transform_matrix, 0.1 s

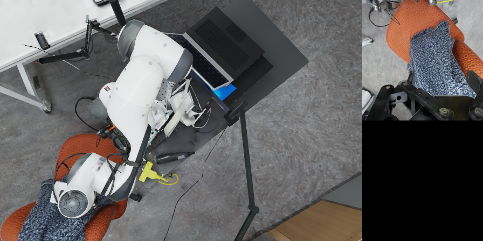R -314 -149 324, -21 17 -96, -7 -98 -16, 89. Camera 38 -298 1249, 12 15 -98, 78 -62 0
matrix: 0.976 -0.074 -0.205 -0.314 -0.039 -0.985 0.170 -0.149 -0.215 -0.158 -0.964 0.324; gripper: 0.089

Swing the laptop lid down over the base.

matrix: 0.971 0.111 -0.212 -0.290 0.142 -0.981 0.136 -0.184 -0.192 -0.162 -0.968 0.323
